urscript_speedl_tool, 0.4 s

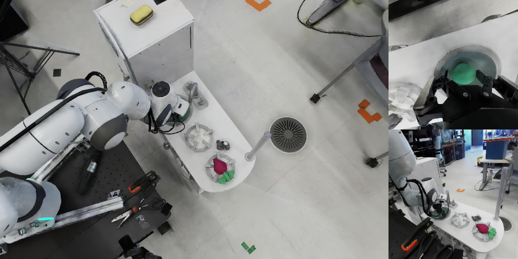R -90 1390 532, 10 99 9, -32 -5 94, 82. Camera 1366, 0 95 31, 100 0 0

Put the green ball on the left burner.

speedl(in_tool([0.000, 0.001, -0.003, 0.01, 0.00, 0.00]), a=5)
rq_move(132)
